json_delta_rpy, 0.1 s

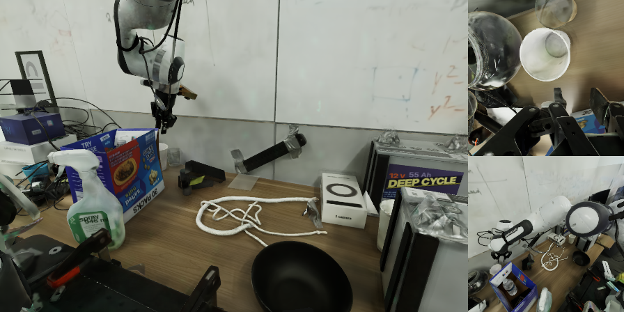R 689 422 208, 9 39 -92, -22 -89 -40, 31. Camera 1 -245 416, 84 42 -34, 44 -90 -3

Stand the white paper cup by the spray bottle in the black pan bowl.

{"arm": {"position": {"x": 1.9, "y": 0.7, "z": -4.8}}}
